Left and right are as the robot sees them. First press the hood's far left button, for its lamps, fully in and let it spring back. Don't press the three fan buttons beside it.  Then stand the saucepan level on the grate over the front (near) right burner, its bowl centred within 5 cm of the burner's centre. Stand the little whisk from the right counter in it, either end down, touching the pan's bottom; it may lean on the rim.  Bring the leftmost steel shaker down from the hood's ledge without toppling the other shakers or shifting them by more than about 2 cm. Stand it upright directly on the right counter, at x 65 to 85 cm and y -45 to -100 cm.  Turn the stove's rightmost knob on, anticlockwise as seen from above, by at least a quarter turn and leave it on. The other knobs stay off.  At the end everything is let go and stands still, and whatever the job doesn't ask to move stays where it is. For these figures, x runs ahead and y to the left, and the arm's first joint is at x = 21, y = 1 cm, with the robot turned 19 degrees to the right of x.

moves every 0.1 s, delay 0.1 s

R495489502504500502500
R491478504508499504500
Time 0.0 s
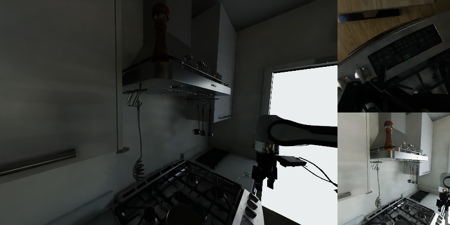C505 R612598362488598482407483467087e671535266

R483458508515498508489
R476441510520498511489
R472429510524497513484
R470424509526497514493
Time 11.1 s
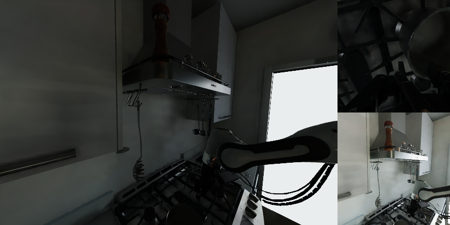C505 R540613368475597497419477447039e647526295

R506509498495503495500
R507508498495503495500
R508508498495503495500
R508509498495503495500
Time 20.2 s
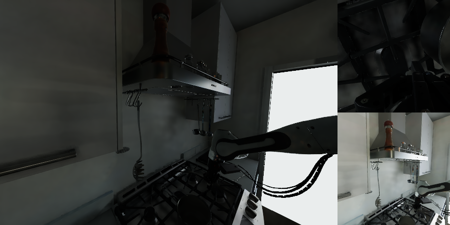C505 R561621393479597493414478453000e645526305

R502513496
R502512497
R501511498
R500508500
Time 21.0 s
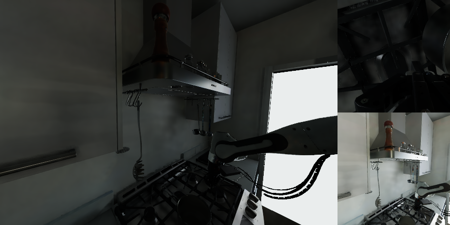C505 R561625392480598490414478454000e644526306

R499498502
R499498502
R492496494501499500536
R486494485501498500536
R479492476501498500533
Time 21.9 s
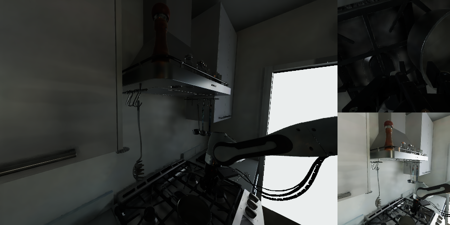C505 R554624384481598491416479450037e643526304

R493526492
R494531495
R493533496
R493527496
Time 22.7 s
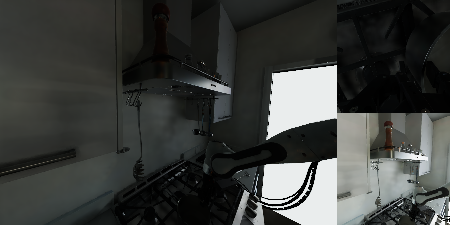C505 R551635381482598490416479450036e641527308

R497503497
R497503497500501500464
R497503497500501500464
R497503497500501500467
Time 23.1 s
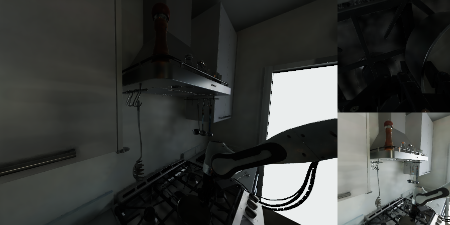C505 R551635381482598491416479450028e641527308

R499502498500501500477
R500501500500501500487
R502501501499500500493
R502501501499500500493
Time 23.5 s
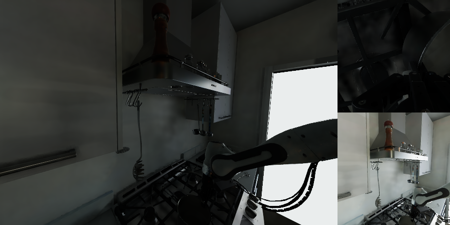C505 R550636380481598491415479451007e640527308

R502501501499500500493
R502501501
R502501501
R502501501
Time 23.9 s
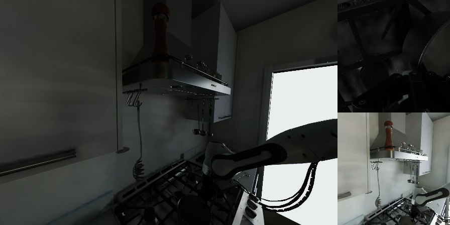C505 R550636381481598491415479451007e640527308

R502501500
R502492500
R501483500
R501476499
R501469499
R499470499
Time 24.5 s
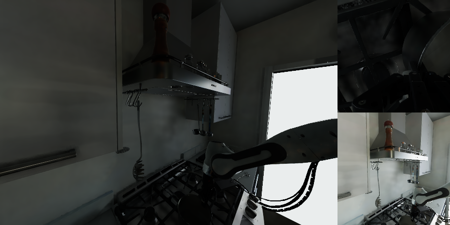C505 R551635381482598490415479452007e641527308

R497470499
R496472500
R496473500
R496474500
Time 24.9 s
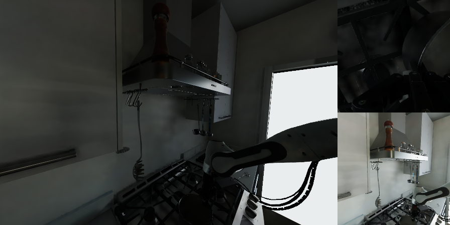C505 R551634381482598489415479452007e641527308

R496474500
R496476500
R498483500
R499492499
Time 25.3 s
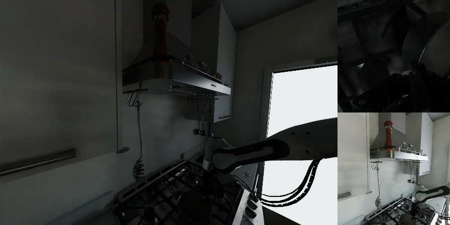C505 R550629381481598490415479451007e642526306

hold
R500505500
R500506501
R507506509
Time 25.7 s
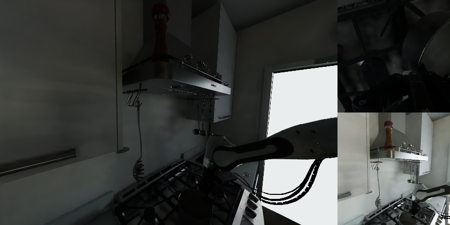C505 R550626380481598490416479451007e643526305

R515506517
R525504528
R532502536
R533501537
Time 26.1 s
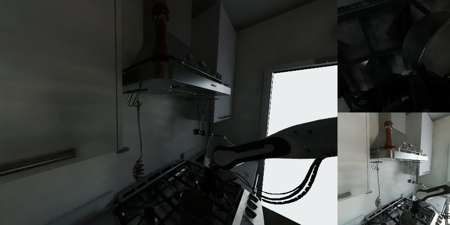C505 R554628384481598490415479451007e643526306

R532500537
R531499537
R527499534
R527499536
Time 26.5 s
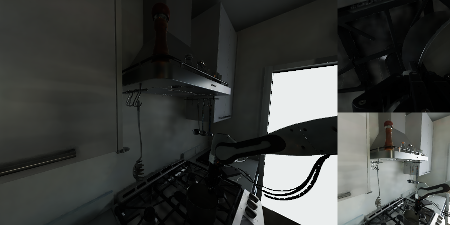C505 R565628394481598491415479452007e644526308

R528499537
R527499536
R528499537
R529499538
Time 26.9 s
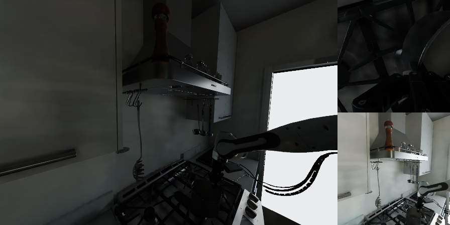C505 R575628405481598491415479452007e644527312

R527499536
R528499537
R529500538
R527500536
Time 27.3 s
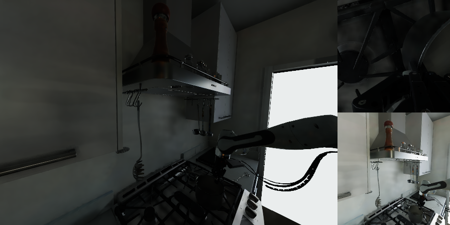C505 R583627414481598491415479452007e644527316

R528500537
R529500538
R527500536
R529500538
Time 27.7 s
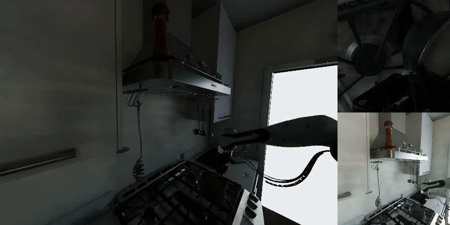C505 R592627424481598491415479452007e644529321

R529500539
R528501537
R529501538
R529501538
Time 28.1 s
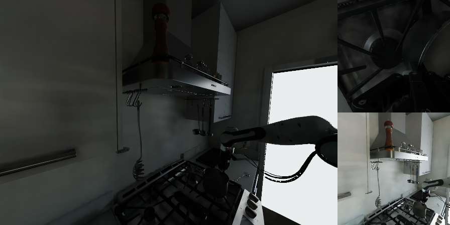C505 R602627435481598491415479452007e644531328

R527501536
R528503537
R526505535
R523506532
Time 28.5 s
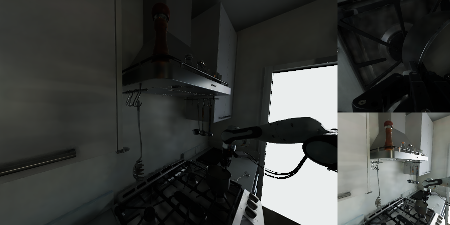C505 R610627443481598491415479452007e645533334

R517505526
R510510518
R504514511
R501516507
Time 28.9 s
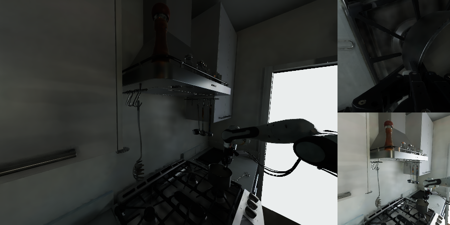C505 R616628449481598491415479452007e645536339

R500515505
R500511505
R500510506
R500510506
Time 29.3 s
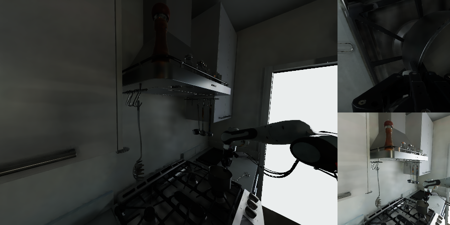C505 R616632449482598489415479452007e644537341

R500511507
R499511507
R499511506
R499509506
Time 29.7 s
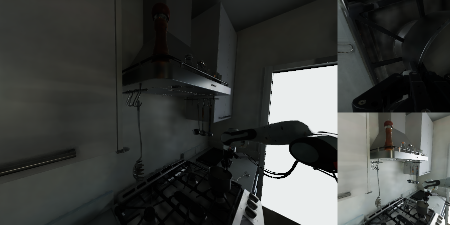C505 R616634450482598489415479452007e644538342

R499507505
R499506505502499501529
R499505505502499501529
R499504504502499501528
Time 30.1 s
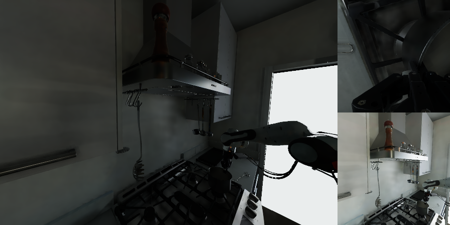C505 R616634450482598489415479452017e644538342

R500507502501499501519
R500510500501500501510
R500510500
R500510499
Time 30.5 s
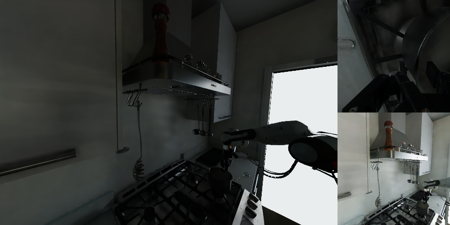C505 R616634451481598491416479451036e644538342

R501508499
R501504499
R500501500
hold
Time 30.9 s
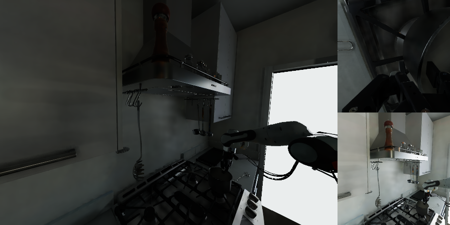C505 R616636451481598490415479451036e644538342

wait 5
R502487502
R505475503
R511460505500495499500
R518449505500490499500
R523459506501483498500
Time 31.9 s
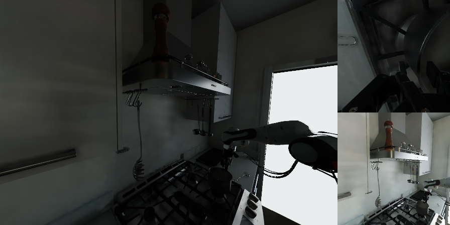C505 R617630453480598492417479449036e645538342

R527474506501478497500
R529491506502475496500
R528501507501473495500
R527504508501472495500
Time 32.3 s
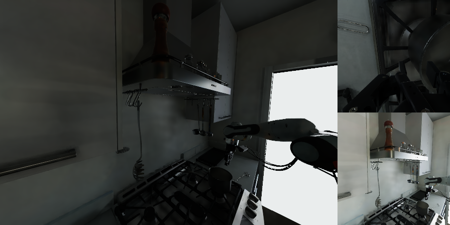C505 R623622455482598493429482432036e646537342

R526505510501472495500
R526504511502472495500
R526503511502472495500
R526502511502472495500
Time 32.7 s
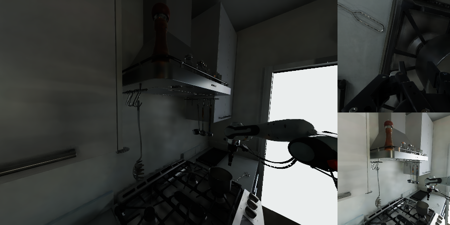C505 R630623458486599493450487415036e647539344

R526501511502472495500
R525501511502472495495
R525501511502472496495
R525502512502472496495
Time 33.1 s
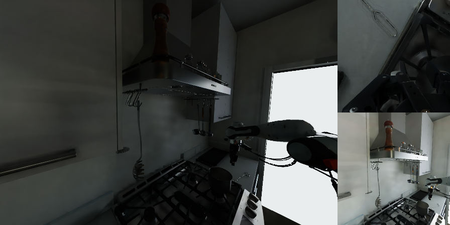C505 R637623461491599494475492404033e648540346

R525502513503472496500
R525503514503472496500
R524503515504472496500
R524503516504472496500
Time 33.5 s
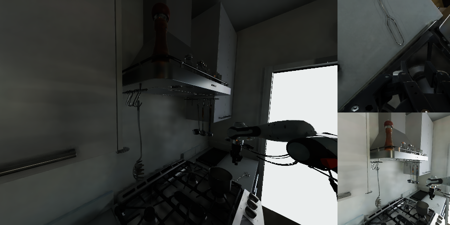C505 R644624463494600495502495400030e650541347

R524504516505472496500
R524511518505474496500
R524519518504475495500
R522531517503481495500
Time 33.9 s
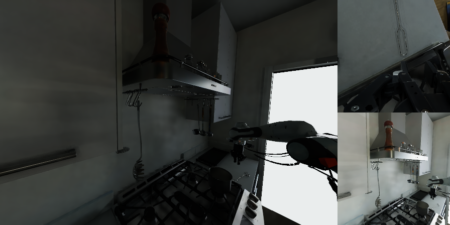C505 R651625467497600499529500404030e652541348

R518538516502486495500
R514539513502490496500
R510533510501493497500
R507526507501496497500
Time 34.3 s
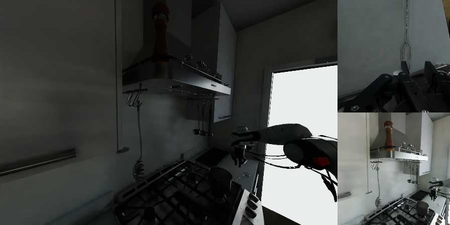C505 R656635471499600501542502409030e653544352

R506520506501497497500
R505516504501498497500
R505514503501498497500
R504513503
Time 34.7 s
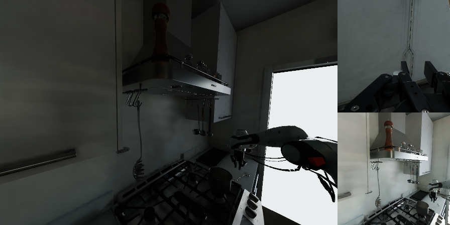C505 R657641473500600502544502410030e653546354

R504513502
R504511502
R504511502
R504511502
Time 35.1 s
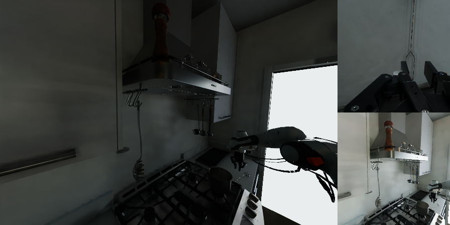C505 R657644473501600503544502410030e653547355

R504509502
R503507501
R503505501
R503503501
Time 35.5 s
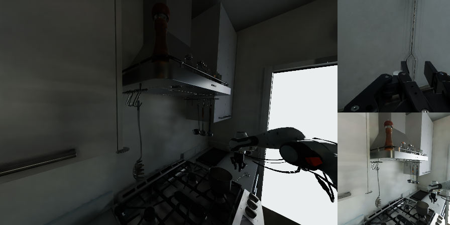C505 R658645473501600503544502410030e653548356

R503503501
R503503501
R502503500
R501502500
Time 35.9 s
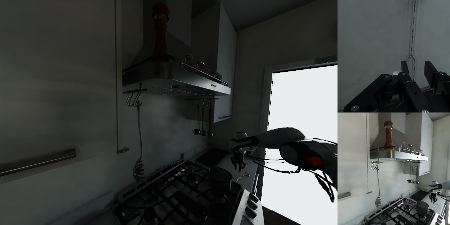C505 R658645474502600503545502411030e653548356

hold
hold
hold
hold
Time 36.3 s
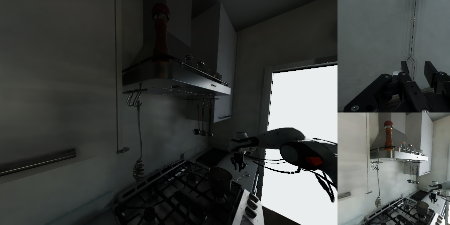C505 R659646474502600503546501411030e654548356

R507508501
R514516503
R521525505499502500500
R525532507
R520534507
R514533507
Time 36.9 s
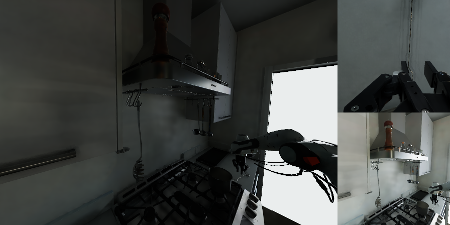C505 R664653474502600502543501410030e655550358

R507529507
R502525506
R501520505
R501516504
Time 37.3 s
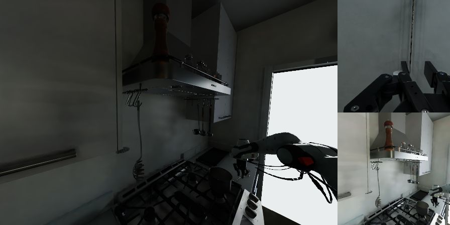C505 R667662475502600502543501410030e657554362

R501511504
R500508503
R500504503
R500502503
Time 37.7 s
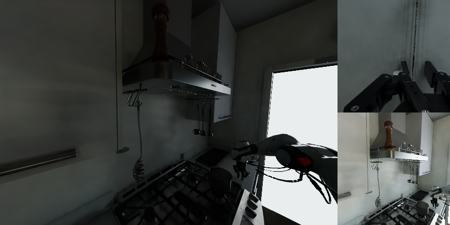C505 R667666475502600502543501410030e657556363

R500500503
R500500503
R500500503500499500469
R500500502500499500469
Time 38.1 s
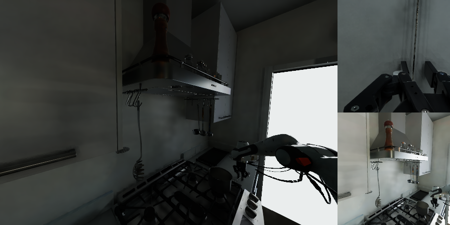C505 R667667475502600502543501410029e657556363

R500500502500499500472
R500500502500499500482
R500500502500500500492
R500500502
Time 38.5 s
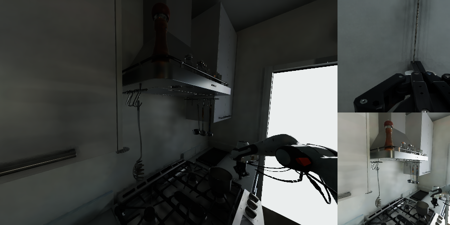C505 R667666475502600502544501410002e657556363

hold
hold
hold
hold
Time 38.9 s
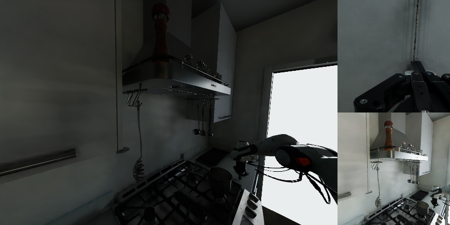C505 R667666476503600502544501410002e657556363

hold
hold
R500489499
R500477499
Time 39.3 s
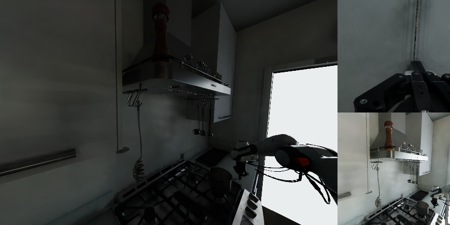C505 R667666476503600502544501410002e656556363

R500469498
R499464496
R498470493
R498479492
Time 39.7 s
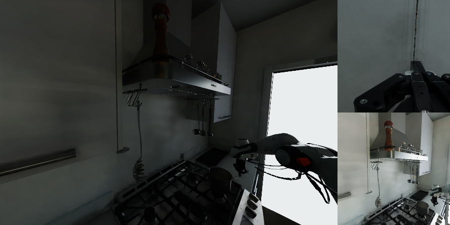C505 R667661478503600503543502410002e656555363

R498488491
R498494491
R498495491
R499495491
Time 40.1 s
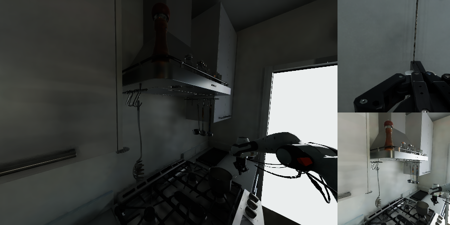C505 R667658478503600503543502410002e656554362

R499495492
R499495494
R499496495
R499498496
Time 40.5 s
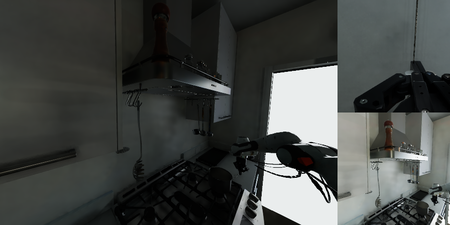C505 R667657477503600502543501410002e656554361

R500500496
R500501497
R500502499
hold
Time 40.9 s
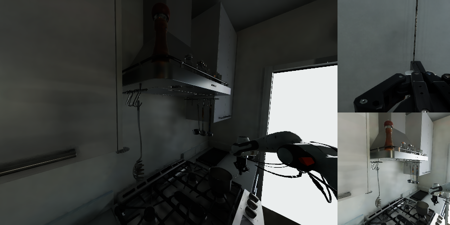C505 R667656475503600501543500410002e656553361

hold
R500500502
R500500502
R500500502
R500500502
R500500502
R500500502
R500500502
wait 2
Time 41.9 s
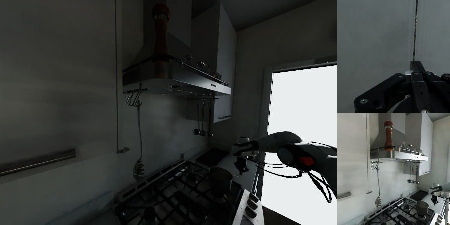C505 R667656475503600502543500410002e656553361

hold
hold
R494492498500502504498
R487484495499504508498
R478469489497508513498
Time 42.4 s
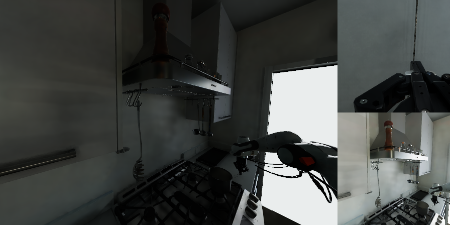C505 R666656476501600502542502409002e657552360

R471456483496511517498
R466447478494514520498
R463442477493515522498
R462443475493516522498
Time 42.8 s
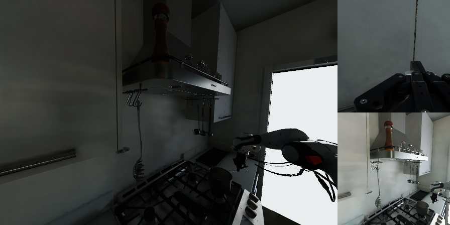C505 R658645473483599502532508406002e658549356

R462445476492516522498
R462447475492516522498
R461448474492516522498
R462450474492515521498
